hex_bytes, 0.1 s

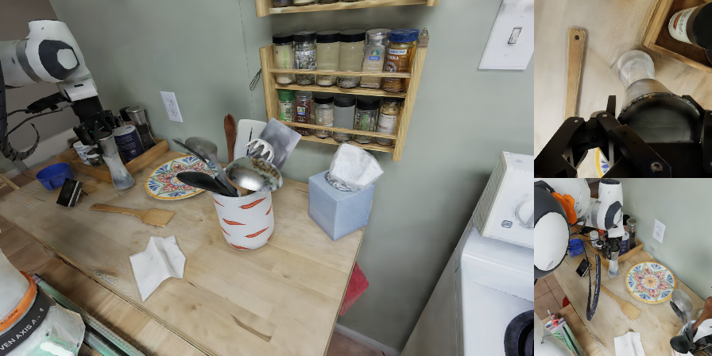R -547 365 728, -2 100 -3, 10 3 99, 65. Camera 530, -5 59 81, 100 9 0

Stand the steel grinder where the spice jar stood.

80080380A800800800B64
